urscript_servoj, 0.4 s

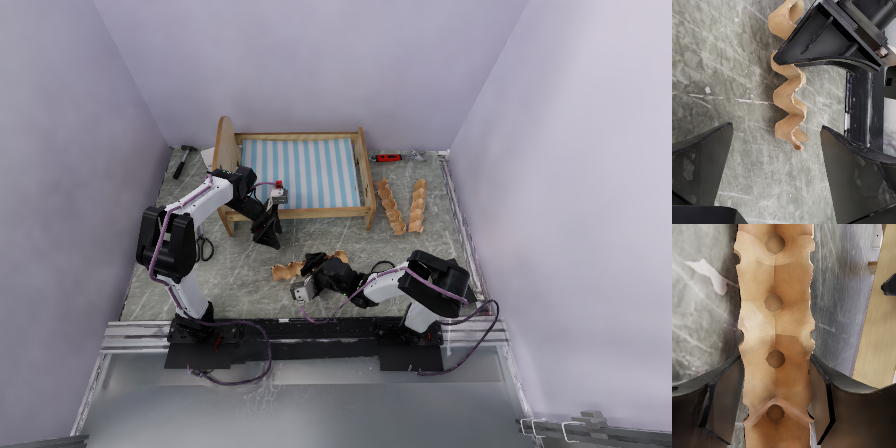R joints 63 91 22 39 2 -70, 203 9 46, 43 76 -49, 51 25 82, 51. L joints -16 102 76 -65 57 57, 254 103 130, -24 -81 -54, -89 -5 46, 76. Camera -193 -20 974, 51 -5 -86, 0 -100 6
servoj([1.0987, 1.5806, 0.3798, 0.6787, 0.0363, -1.2207]) # right
rq_move(104) # right
servoj([-0.2746, 1.7786, 1.3198, -1.1263, 0.9872, 1.0008]) # left
rq_move(30) # left

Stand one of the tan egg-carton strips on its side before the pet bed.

servoj([1.1389, 1.6476, 0.3442, 0.9880, 0.2138, -1.2110]) # right
rq_move(112) # right
servoj([-0.2863, 1.7869, 1.3206, -1.1376, 1.0056, 1.0075]) # left
